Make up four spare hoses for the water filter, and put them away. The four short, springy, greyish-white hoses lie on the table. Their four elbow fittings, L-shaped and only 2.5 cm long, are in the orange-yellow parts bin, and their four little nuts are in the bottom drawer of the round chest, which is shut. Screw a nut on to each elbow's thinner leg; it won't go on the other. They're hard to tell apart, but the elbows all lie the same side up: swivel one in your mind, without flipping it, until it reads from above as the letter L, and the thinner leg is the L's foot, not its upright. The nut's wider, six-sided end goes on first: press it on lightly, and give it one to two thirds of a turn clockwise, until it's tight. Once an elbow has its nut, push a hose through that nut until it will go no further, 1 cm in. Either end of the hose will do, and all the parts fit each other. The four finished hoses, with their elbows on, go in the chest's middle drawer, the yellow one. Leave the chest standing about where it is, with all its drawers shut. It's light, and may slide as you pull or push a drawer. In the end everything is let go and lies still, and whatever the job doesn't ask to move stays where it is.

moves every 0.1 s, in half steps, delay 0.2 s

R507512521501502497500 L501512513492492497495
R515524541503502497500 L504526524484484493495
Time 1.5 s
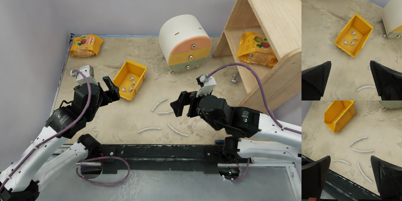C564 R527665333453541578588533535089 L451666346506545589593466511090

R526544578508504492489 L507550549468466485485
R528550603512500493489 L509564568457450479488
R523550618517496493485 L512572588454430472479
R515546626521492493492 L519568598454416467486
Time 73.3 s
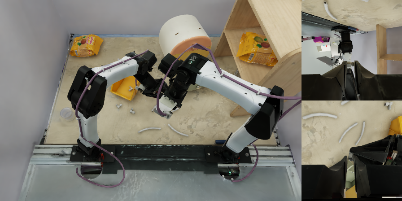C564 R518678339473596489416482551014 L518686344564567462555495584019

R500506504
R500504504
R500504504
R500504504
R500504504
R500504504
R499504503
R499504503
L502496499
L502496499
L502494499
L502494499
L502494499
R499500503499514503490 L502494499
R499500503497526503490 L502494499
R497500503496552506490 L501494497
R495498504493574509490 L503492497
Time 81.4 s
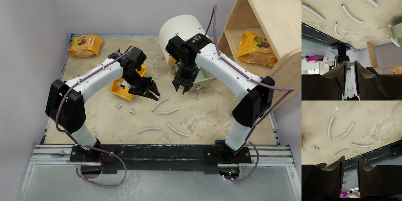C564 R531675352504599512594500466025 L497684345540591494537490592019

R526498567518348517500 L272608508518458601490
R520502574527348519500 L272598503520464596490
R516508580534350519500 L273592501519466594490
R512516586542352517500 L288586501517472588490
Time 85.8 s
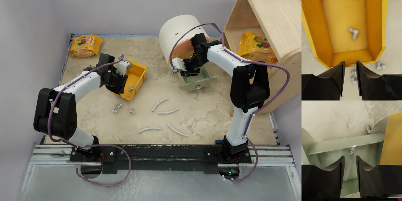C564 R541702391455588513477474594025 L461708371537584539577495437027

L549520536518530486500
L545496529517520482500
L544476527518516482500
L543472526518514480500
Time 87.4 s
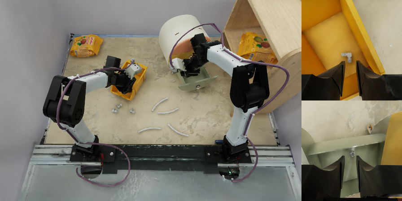C564 R541703391455588513478475594025 L469713376550578536561498421027

L498496501
L498496501
hold
hold
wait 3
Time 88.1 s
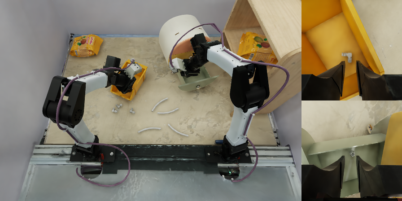C564 R541703391455588513478475594025 L469713376550578537561498421027

L496510502497498503500
L495518504
L496524506495496504500
L496530506495496504500
L498532505494496502500
L498530505494496502500
L499524507
L499524509
L499522509
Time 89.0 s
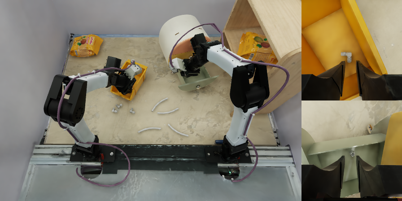C564 R541703391455588513478475594025 L468715376549579535561497421027

L499520509
L499518507
L499516507
L499516507
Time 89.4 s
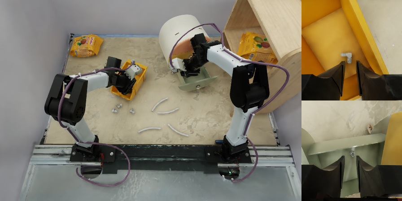C564 R541703391455588513478475594025 L469716376549580535561497421027

L500516506
L500514504
L500508504
L500502504
hold
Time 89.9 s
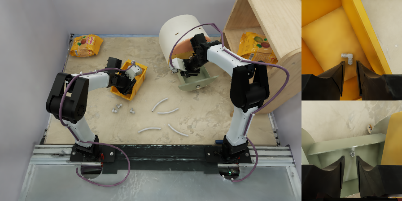C564 R541703391455588513478475594025 L468718377549580535562497421027

hold
hold
hold
L499502498498500501474
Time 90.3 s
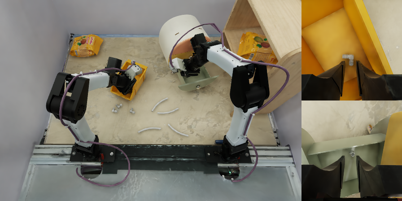C564 R541703391455588513478475594025 L468718377549580536562497422027

L499502498498500501474
L498502496498502501484
L498502496498502501492
L500502496498502501492
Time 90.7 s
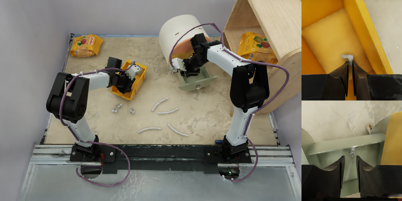C564 R541703391455588513478475594025 L468718378549580536562497422009

L500502496498502501492
L500478496504502498492
L499454498507500497492
L493416494516498496492
L491378493524494496492
L451372475523476497492
L411392448515458500492
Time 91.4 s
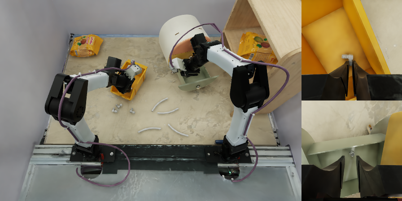C564 R541703391455588513478475594025 L468712377549578538563499422009

L369452424503444501492
L344510406493440503492
L343552407488444503492
L348570414487452501492
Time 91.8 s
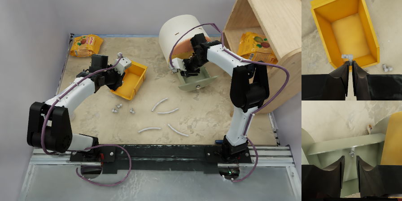C564 R541703391455588513478475594025 L453696370540573556578506437009

L366572428492462501492
L383568438496472500492
L433566458495488498492
L467560479494500496492
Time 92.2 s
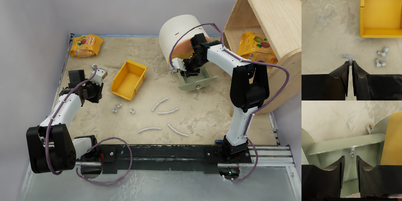C564 R541703391455588513478475594025 L428707358521578558593503463009

L496548500497508497492
L505538502498508496492
L505526502501506497492
L505518502504506498492
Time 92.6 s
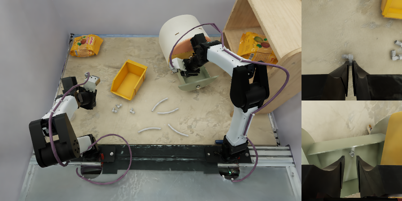C564 R541703391455588513478475594025 L424716355521582553594499465009

L505514502504506498492
L506510500504506498492
L506506500506506498492
L506504500506506498492
